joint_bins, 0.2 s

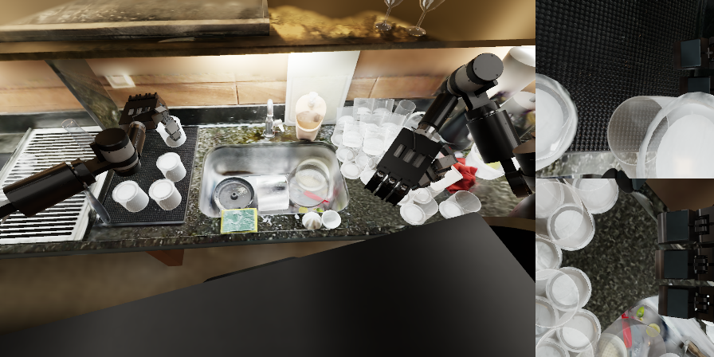R joints 115 -23 -88 -84 -49 -125 104, 280 -491 170, 16 -39 -91, -8 -92 38, 34, tips -112 -66 130, -103 -104 130, -79 -122 129, -56 -142 123. L joints -145 -59 -13 69 29 -54 83, 722 185 139, -9 -12 -99, 82 56 -15, 56, tips -108 53 139, -133 142 130, -96 147 133, -66 157 127. Torso joints 120. Base. Head -14 57. Camera 40 -17 767, 53 -13 -84, -24 -97 0

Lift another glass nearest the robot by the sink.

123 130 129 131 127 125 120 73 128 128 128 128 128 128 128 128 128 128 128 128 131 126 127 120 134 132 122 121 128 128 128 128 128 128 128 128 128 128 128 128 128 128 128 128 128 128
